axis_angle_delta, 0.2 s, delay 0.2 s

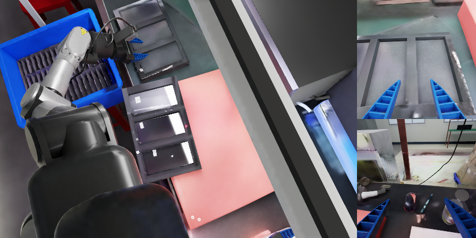R 437 -213 245, 95 15 -29, 15 -99 -1, 102. L 220 611 66, 77 1 -63, 1 -100 0, 56. Camera 137 -8 1158, 10 27 -96, 94 -35 0

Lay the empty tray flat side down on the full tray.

left position: 0.3 0.9 -0.6; rotation: -0.18 -0.78 0.60 2.6; gripper: 5.6
